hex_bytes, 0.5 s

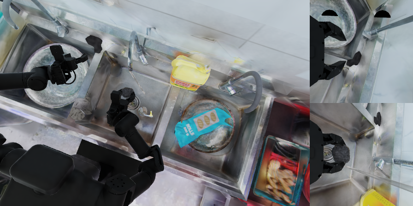R -177 1089 216, 17 70 69, 98 -2 -21, 58. L -463 977 418, -2 75 66, 100 -1 4, 85. Camera 1087, 0 99 13, 100 0 0

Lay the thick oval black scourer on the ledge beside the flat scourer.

CE83E89AE9FB9AC68586A7FF7E17B07E1836815364
